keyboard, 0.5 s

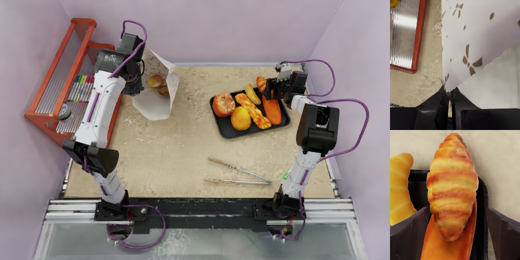R 369 913 700, -24 55 80, 96 1 28, 72. L -222 683 517, -20 85 48, 98 13 17, 4. Camera 977, 0 88 47, 100 0 0

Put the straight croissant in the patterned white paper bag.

R> f1 x72 L> x4
